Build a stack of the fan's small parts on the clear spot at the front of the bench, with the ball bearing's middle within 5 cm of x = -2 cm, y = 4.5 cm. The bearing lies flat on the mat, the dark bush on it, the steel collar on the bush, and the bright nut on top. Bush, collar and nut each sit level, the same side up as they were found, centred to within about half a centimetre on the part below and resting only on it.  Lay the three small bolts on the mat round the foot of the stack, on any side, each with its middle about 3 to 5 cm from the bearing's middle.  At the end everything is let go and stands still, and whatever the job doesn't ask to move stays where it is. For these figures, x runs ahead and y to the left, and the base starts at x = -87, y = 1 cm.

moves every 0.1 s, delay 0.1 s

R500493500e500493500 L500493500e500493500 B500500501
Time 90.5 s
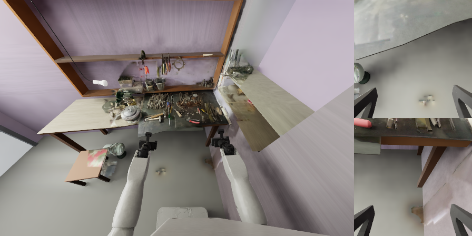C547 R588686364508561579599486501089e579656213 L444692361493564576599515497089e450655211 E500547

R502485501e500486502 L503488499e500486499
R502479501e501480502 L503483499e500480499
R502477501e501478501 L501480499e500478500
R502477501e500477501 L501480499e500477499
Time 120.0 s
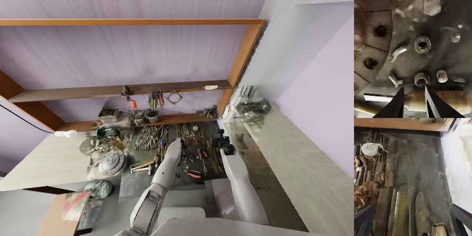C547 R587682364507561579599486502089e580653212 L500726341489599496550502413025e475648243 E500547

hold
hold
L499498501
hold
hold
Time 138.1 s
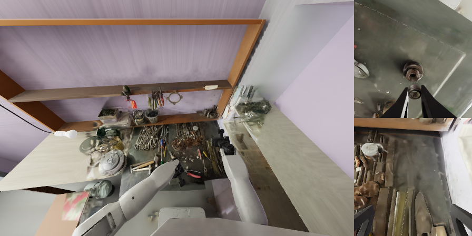C547 R587682364507561579599486502089e580653212 L500720303501600500413501451015e425645228 E500547

L503500501
L502498501
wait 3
L501504500
L501508500500499500500
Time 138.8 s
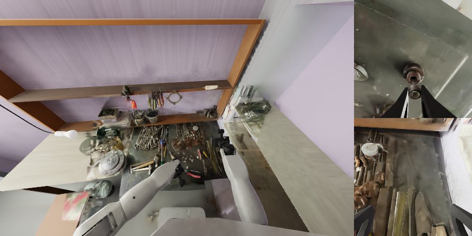C547 R587682364507561579599486502089e580653212 L501721303501600500413501451015e426645228 E500547

L501509500
L500508499
L500505499
L500503500
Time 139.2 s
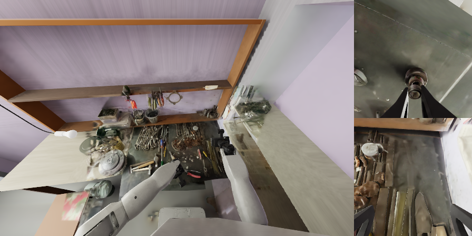C547 R587682364507561579599486502089e580653212 L501724303501600500413501451015e427646228 E500547

L499501500500500501514
L499501500500500501513
L500500500500500500509
hold
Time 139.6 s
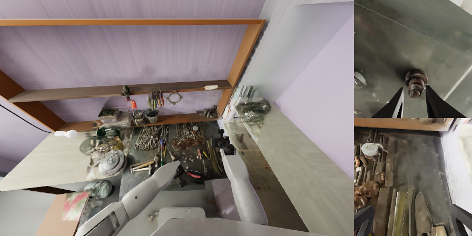C547 R587682364507561579599486502089e580653212 L501724303501600500413501451027e427646228 E500547

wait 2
L497493500
L496487499
L500485510
L501486522
L503490533
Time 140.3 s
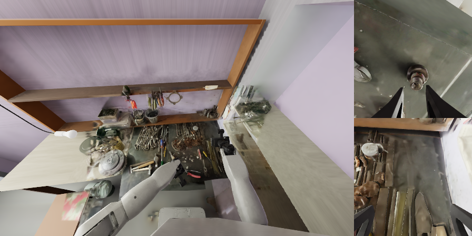C547 R587682364507561579599486502089e580653212 L501721306500600499413500451027e427646230 E500547

L506490541
L507493532
L506495530
L505497533
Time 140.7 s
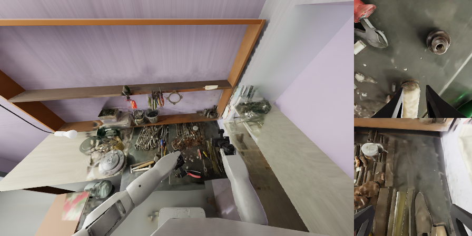C547 R587682364507561579599486502089e580653212 L502718319501600501413501451027e432645239 E500547

L505499533
L506497535501500500496
L506498532
L505500526
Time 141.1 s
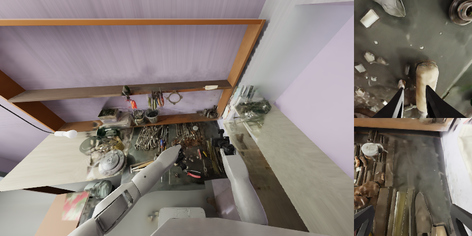C547 R587682364507561579599486502089e580653212 L503719331500600501413500451023e437644247 E500547

L503499516
L502504509e504496510
L502509504
L500511503
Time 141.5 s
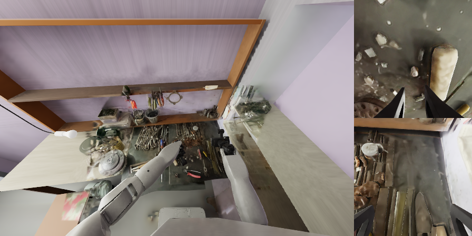C547 R587682364507561579599486502089e580653212 L504721336500600501413501451023e440643251 E500547

L501507503
L502504501
L502504498
L501506496
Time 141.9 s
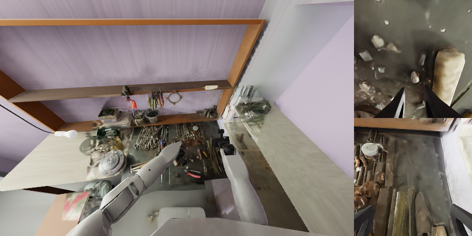C547 R587682364507561579599486502089e580653212 L504724337501600501413501450023e441643252 E500547

L500507495
L500505497
L501503497
L501501498
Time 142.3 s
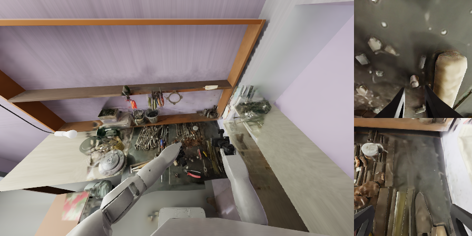C547 R587682364507561579599486502089e580653212 L504725336501600501413501450023e441643252 E500547

hold
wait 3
L500503500
L501506502
L500507502
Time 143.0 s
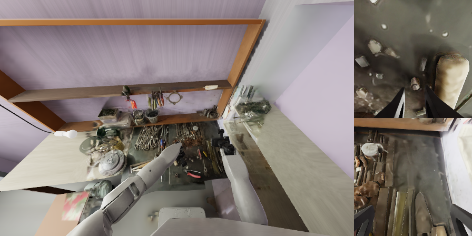C547 R587682364507561579599486502089e580653212 L504727336501600501413501450023e442643252 E500547

L500506501
L500503502
L499501502
L500499502500500500495
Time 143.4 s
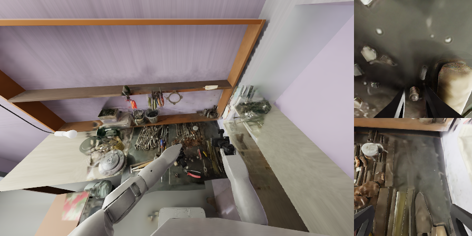C547 R587682364507561579599486502089e580653212 L505730336501600500413501450023e443643252 E500547

L500498502500500500495
L500498502500500500490
L499498502500500500491
L499498502500500500492
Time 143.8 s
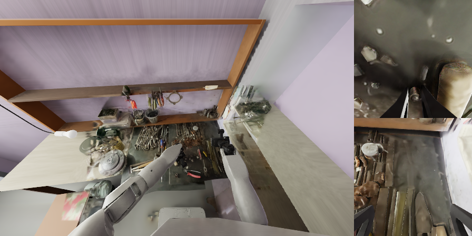C547 R587682364507561579599486502089e580653212 L505730336501600500413501450011e443643252 E500547

L499498501500500500494
L499499501500500500495
L499499500500500500495
L498493499500500500505
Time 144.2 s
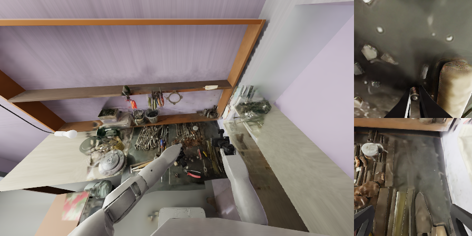C547 R587682364507561579599486502089e580653212 L505729336501600500413501450010e443643252 E500547

L497488498
L498481491
L495477486500498500500
L494477472
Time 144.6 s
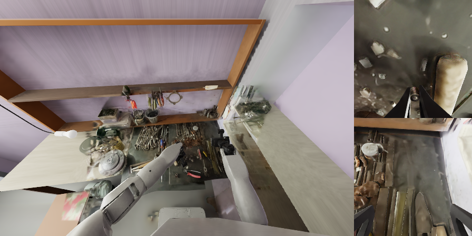C547 R587682364507561579599486502089e580653212 L505722334501600501413501451010e439643249 E500547

L494478461499497500500
L494483456499497499500
L493489457499497500500
L493492462499497500500
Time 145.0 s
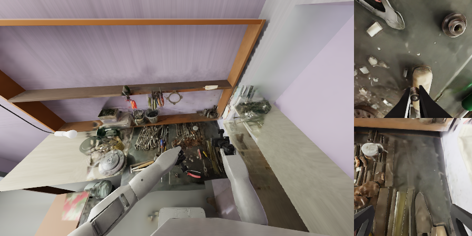C547 R587682364507561579599486502089e580653212 L503715320501600501415501448010e432644240 E500547

L494494467
L495496470500498500500e481496484
L496497473e483496487
L496498480500498500500
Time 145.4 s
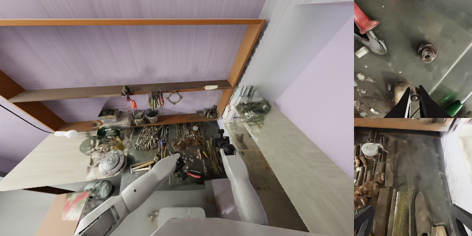C547 R587682364507561579599486502089e580653212 L502713308501600501416501446010e426645233 E500547

L496502487
L497507489
L498508491
L499507493
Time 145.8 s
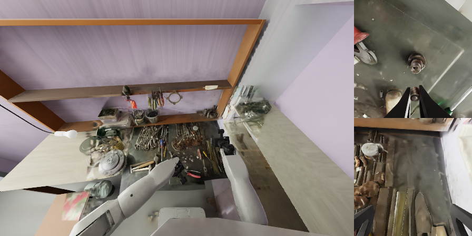C547 R587682364507561579599486502089e580653212 L501714304502600500417502444010e423644230 E500547

L499506494
L500506497e498498503
L501507500e500498505
L501506502
